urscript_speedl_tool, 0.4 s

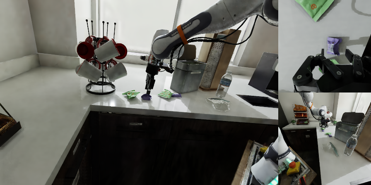R 89 334 773, -9 100 -1, 8 0 -100, 66. Camera 389, 5 41 91, 99 -11 0

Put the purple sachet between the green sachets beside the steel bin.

speedl(in_tool([0.000, 0.001, 0.063, 0.00, 0.00, 0.00]), a=5)
rq_move(66)
